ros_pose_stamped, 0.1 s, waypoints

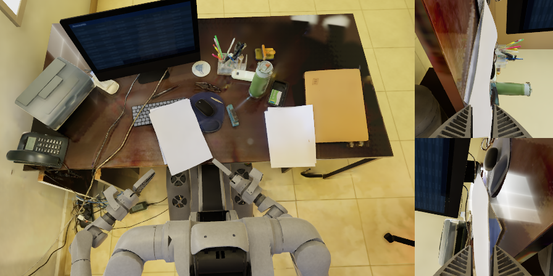R 303 -30 51, 71 68 -17, -1 -24 -97, 24. L 272 268 48, 74 -66 -14, 10 -10 99, 25. Camera 31 22 1200, 33 -1 -95, -6 -100 0
right_pose: {position: {x: 0.3032, y: -0.0297, z: 0.0513}, orientation: {x: -0.727, y: 0.243, z: -0.302, w: 0.568}}
right_gripper: {position: 0.0243}
left_pose: {position: {x: 0.2715, y: 0.2677, z: 0.0476}, orientation: {x: 0.690, y: 0.308, z: 0.269, w: 0.597}}
left_gripper: {position: 0.0245}

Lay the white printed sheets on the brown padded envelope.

right_pose: {position: {x: 0.3167, y: -0.0212, z: 0.0446}, orientation: {x: -0.731, y: 0.239, z: -0.306, w: 0.561}}
right_gripper: {position: 0.0249}
left_pose: {position: {x: 0.2720, y: 0.2672, z: 0.0476}, orientation: {x: 0.691, y: 0.308, z: 0.268, w: 0.597}}
left_gripper: {position: 0.0263}
